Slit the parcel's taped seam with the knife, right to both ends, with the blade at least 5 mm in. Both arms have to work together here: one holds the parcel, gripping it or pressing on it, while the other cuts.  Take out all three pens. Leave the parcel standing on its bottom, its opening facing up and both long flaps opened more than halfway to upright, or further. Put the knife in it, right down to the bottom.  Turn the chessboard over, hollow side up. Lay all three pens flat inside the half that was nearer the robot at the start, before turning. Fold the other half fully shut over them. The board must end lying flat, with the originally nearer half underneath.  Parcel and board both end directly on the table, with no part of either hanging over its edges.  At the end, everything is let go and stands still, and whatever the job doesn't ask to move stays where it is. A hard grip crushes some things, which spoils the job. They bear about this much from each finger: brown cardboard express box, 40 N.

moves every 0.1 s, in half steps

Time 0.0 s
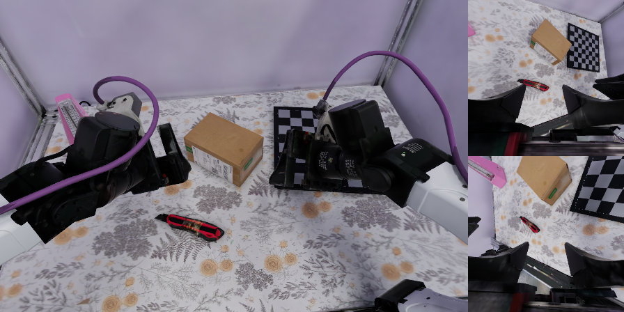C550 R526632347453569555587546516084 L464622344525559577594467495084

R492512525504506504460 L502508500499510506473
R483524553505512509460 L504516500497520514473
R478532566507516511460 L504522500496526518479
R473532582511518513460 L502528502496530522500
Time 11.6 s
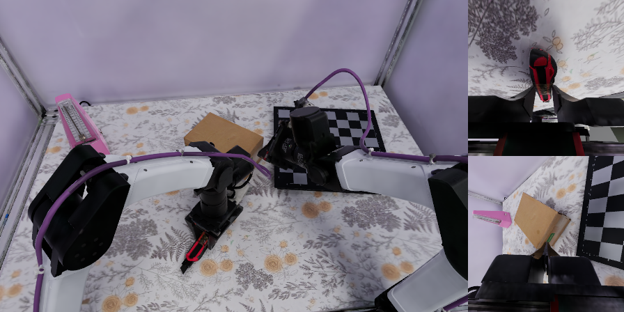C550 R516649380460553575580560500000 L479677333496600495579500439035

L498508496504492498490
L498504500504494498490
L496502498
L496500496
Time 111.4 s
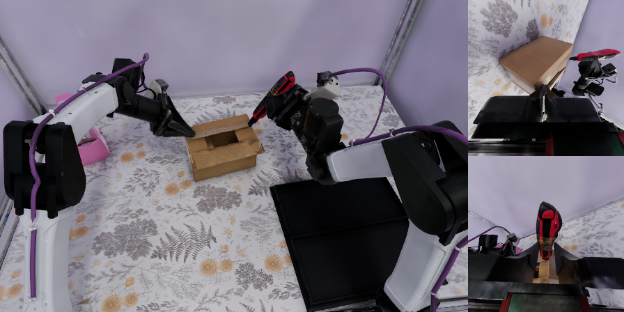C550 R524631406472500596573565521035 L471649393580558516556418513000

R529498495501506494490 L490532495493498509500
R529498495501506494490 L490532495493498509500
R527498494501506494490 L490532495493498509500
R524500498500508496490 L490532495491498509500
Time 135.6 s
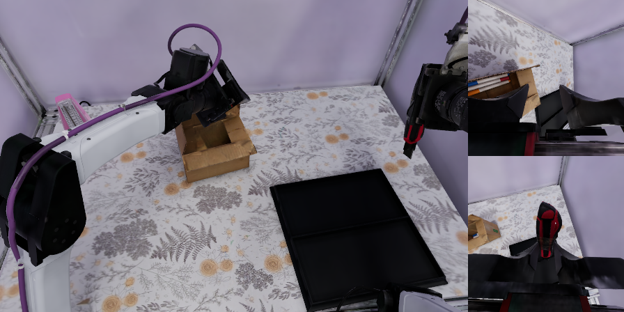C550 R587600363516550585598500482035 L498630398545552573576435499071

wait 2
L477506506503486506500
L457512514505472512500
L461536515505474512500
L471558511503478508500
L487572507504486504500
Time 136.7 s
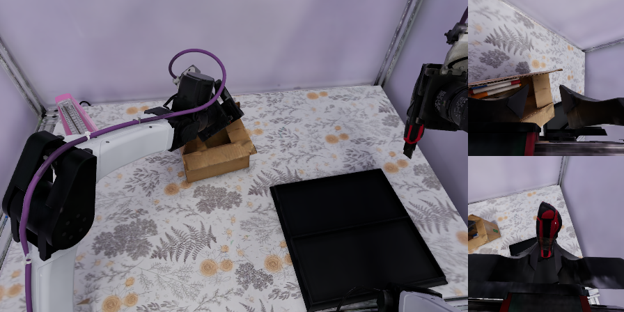C550 R587600363516550585598500482035 L494646401533553578580440507071

L504532502
L514510505504496498500
L526502506504496498500
L528500506
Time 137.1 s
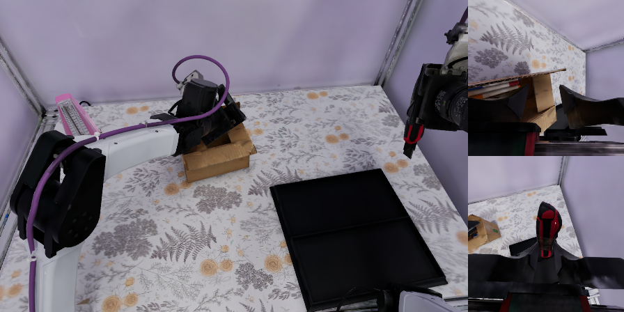C550 R587600363516550585598500482035 L496649402533552579579440507071

L527494508
L517470510
L507456509
L504454504
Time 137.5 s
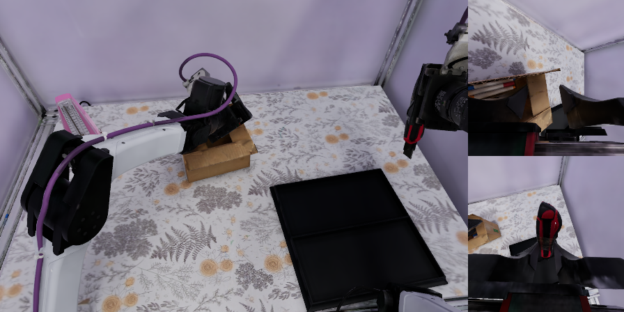C550 R587600363516550585598500482035 L499647403533552579579439506071

L506454503
L512456501
L514458499
L518464500
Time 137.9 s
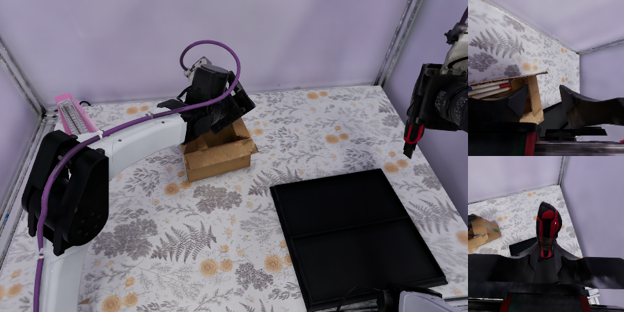C550 R587600363516550585598500482035 L502639404534550580578438505071

L520474502
L522484504496498504500
L524490504496498504500
L526496504496498504500
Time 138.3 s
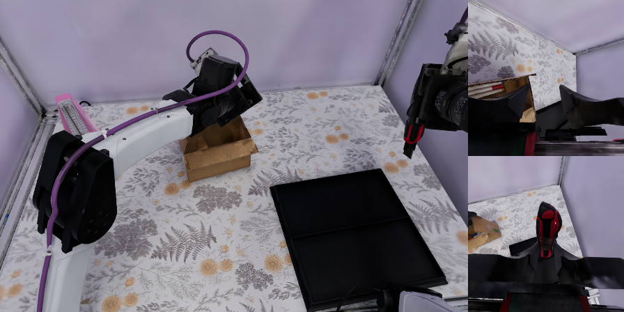C550 R587600363516550585598500482035 L506635406534549580578438505071

L530498505496496504500
L530504505496496504500
L530510505496496504500
L528518505494498503500
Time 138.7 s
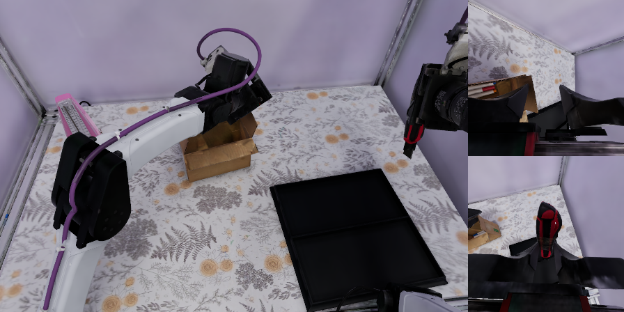C550 R587600363516550585598500482035 L512635407534549580578438505071

L526522506496498504500
L520528506496498504500
L516532501496496504500
L510522501
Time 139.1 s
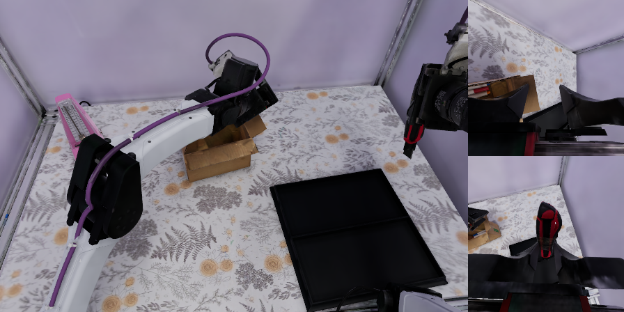C550 R587600363516550585598500482035 L515639408533551580579439506071

L504510500
L496482498
L489458493
L483436490
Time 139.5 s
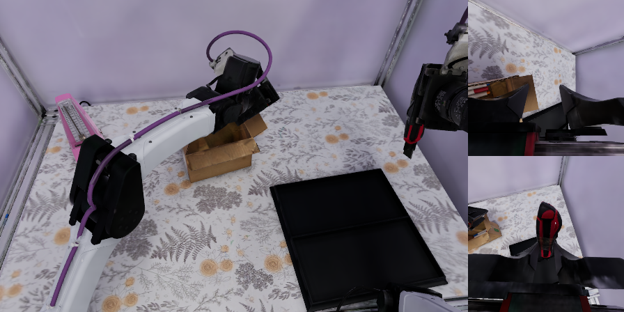C550 R587600363516550585598500482035 L516636409533550580579439506071

L479422490
L467430489501512510500
L459438486507526517500
L449458483510540525500
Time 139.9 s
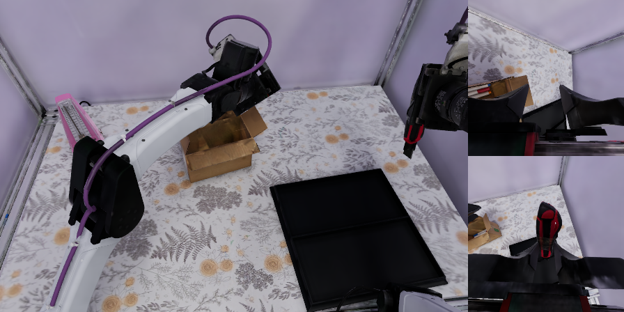C550 R587600363516550585598500482035 L515630408536550578581441501071

L437456484516546528500
L435446484520548526500
L443438485526552522500
L453440484528556521500
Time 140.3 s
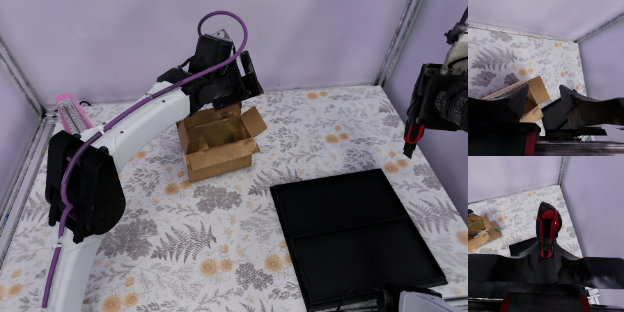C550 R587600363516550585598500482035 L505629408544553572586452483071

L457450484528558521500
L457456484528558523500
L457462482528556523500
L456464480528556523500
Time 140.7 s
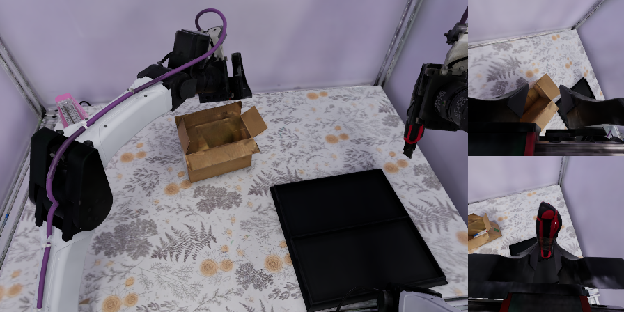C550 R587600363516550585598500482035 L498629408556552565583462459071

L456466476528558523500
L454468476528558523500
L452474474526558522500
L450480471524558524500
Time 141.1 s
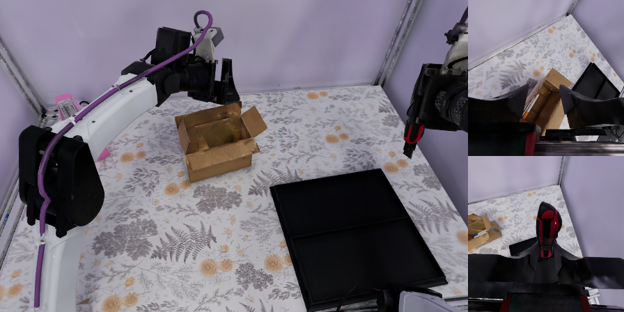C550 R587600363516550585598500482035 L493630409564552557575474439071

L453484470522558524500
L454488472522558522500
L462492476522554520500
L470502477517546516500
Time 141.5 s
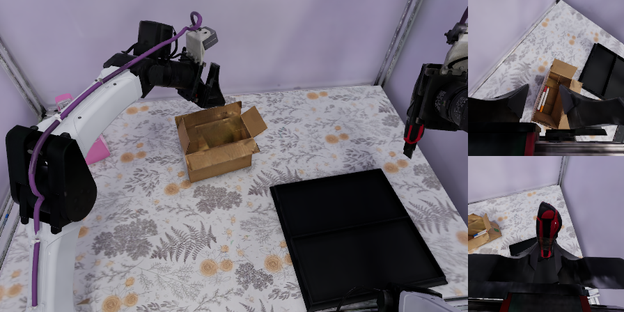C550 R587600363516550585598500482035 L485629408570553547561489421071

L478520478509538515500
L484526480503532512500
L484526482501528510500
L483520484501524508500
